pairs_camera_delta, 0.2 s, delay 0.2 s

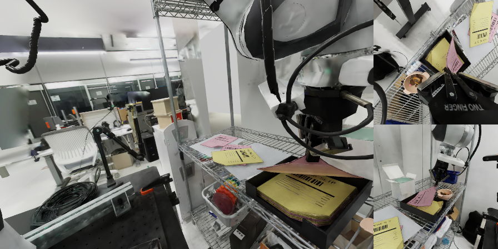R 284 72 294, 24 86 44, 29 -50 82, 2. Camera 342, -16 -96 -23

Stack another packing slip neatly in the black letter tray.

position x=-5 y=+58 z=-4 rotation rx=+0.6 ry=-0.6 rz=-0.4 grip=-2
